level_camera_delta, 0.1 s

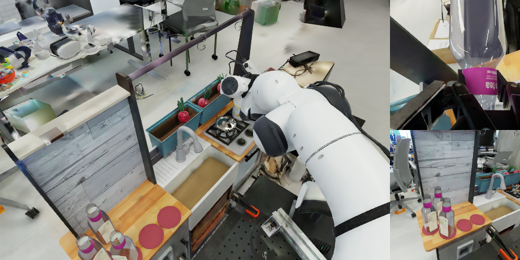R 268 743 1014, 41 58 71, 58 43 -69, 40. Camera 919, 0 71 71, 100 0 0

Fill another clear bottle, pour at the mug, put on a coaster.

R501500499499500501460
